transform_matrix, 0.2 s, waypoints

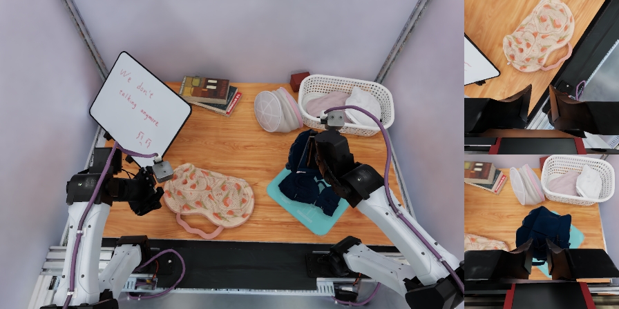R 279 -213 232, 86 0 -51, -1 -100 -1, 27. L 136 240 190, 32 -55 -77, -86 -51 1, 37. Camera -172 12 955, 51 2 -86, 2 -100 -1
right matrix: 0.511 -0.008 0.859 0.279 -0.011 -1.000 -0.003 -0.213 0.859 -0.008 -0.511 0.232; gripper: 0.027
left matrix: 0.400 -0.859 0.321 0.136 -0.661 -0.513 -0.548 0.240 0.636 0.007 -0.772 0.190; gripper: 0.037

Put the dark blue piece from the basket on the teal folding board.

right matrix: 0.544 -0.001 0.839 0.270 0.013 -1.000 -0.010 -0.208 0.839 0.016 -0.543 0.202; gripper: 0.000
left matrix: 0.402 -0.858 0.321 0.136 -0.659 -0.514 -0.548 0.240 0.635 0.009 -0.772 0.190; gripper: 0.038
